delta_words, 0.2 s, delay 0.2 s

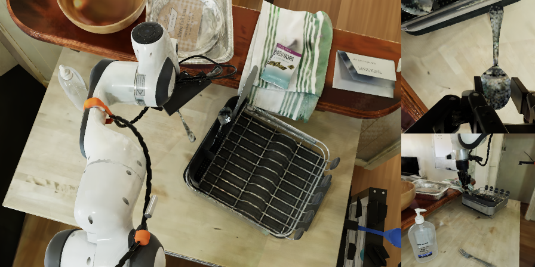R -70 1255 460, 12 99 -11, -76 2 -64, 32. Camera 1518, 0 96 28, 100 0 0

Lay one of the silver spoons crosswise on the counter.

R left 44 down 46 away 11 tipnear 3 ccw 15 tipright 2 close 32
